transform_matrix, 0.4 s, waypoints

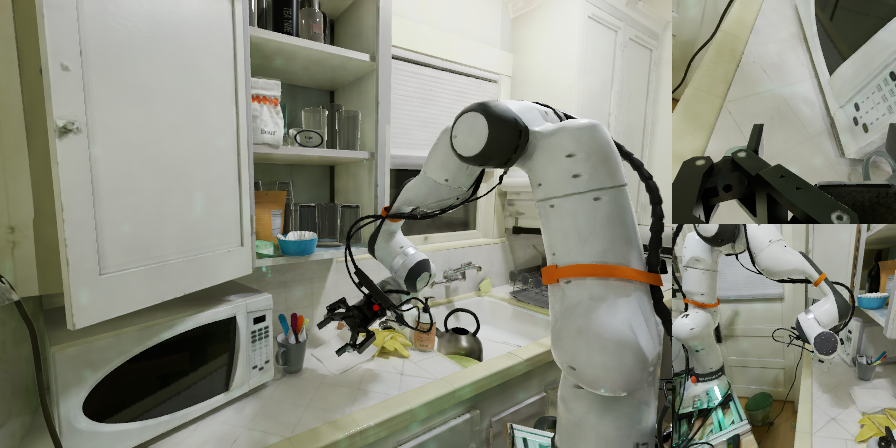R 512 -156 166, 62 62 -47, 78 -45 43, 88. Camera 179 560 541, 39 -91 -10, -92 -39 0
matrix: -0.054 0.779 0.624 0.512 0.640 -0.453 0.621 -0.156 0.766 0.433 -0.474 0.166; gripper: 0.088

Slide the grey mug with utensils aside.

matrix: 0.171 0.491 0.854 0.568 0.303 -0.851 0.429 -0.250 0.938 0.185 -0.294 0.091
